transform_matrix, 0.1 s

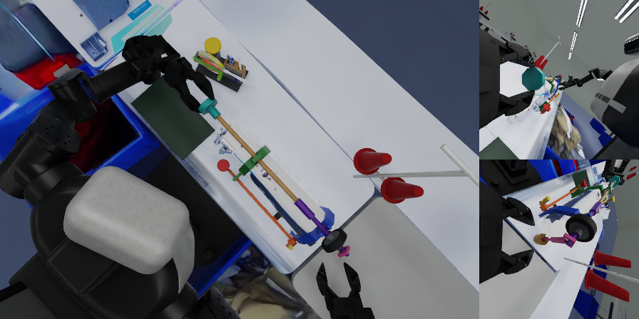R 285 -482 152, 51 52 -69, 71 -70 0, 66. L 353 151 237, -4 -100 1, -64 2 -77, 60. Camera 263 -78 1104, 5 5 -100, 71 -70 0
right matrix: 0.486 0.712 0.507 0.285 0.489 -0.702 0.518 -0.482 0.725 -0.004 -0.689 0.152; gripper: 0.066
left matrix: -0.766 -0.641 -0.043 0.353 0.041 0.019 -0.999 0.151 0.642 -0.767 0.012 0.237; gripper: 0.060

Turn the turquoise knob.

right matrix: 0.487 0.712 0.506 0.285 0.488 -0.702 0.518 -0.482 0.724 -0.006 -0.690 0.152; gripper: 0.067
left matrix: -0.697 -0.715 -0.043 0.353 0.041 0.020 -0.999 0.151 0.716 -0.698 0.015 0.237; gripper: 0.019
